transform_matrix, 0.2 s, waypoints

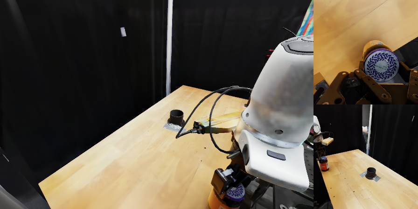R 328 398 122, 3 0 -100, -51 -86 -1, 66. Camera 359 656 478, 56 -66 -50, -77 -64 -1
matrix: 0.857 -0.514 0.032 0.328 -0.515 -0.857 -0.004 0.398 0.029 -0.012 -0.999 0.122; gripper: 0.066

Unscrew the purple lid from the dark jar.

matrix: 0.863 -0.505 -0.001 0.332 -0.505 -0.863 0.007 0.405 -0.004 -0.006 -1.000 0.119; gripper: 0.026
